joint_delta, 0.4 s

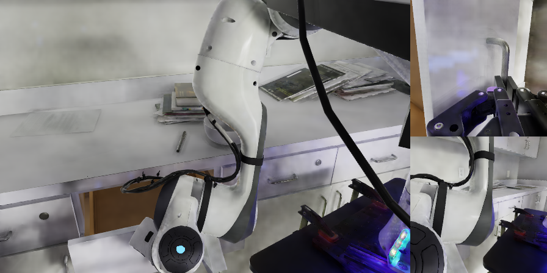R joints 38 51 19 -117 -95 126 62, 376 387 -126, 62 -25 -74, -72 19 -67, 9. Camera -155 640 504, 74 -50 -45, -56 -83 0

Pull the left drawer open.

R509491507482496500527491
